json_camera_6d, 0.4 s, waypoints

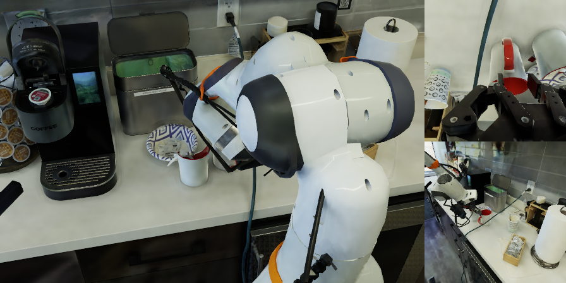R 62 1 1259, -18 26 95, -95 18 -24, 43. Camera 974, 0 -75 -66
{"arm": {"position": [0.062, 0.001, 1.259], "rotation": [0.237, 0.946, -0.219, -0.954, 0.185, -0.236], "gripper": 0.043}}

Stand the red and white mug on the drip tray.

{"arm": {"position": [0.061, 0.030, 1.300], "rotation": [0.253, 0.942, -0.220, -0.951, 0.202, -0.233], "gripper": 0.044}}
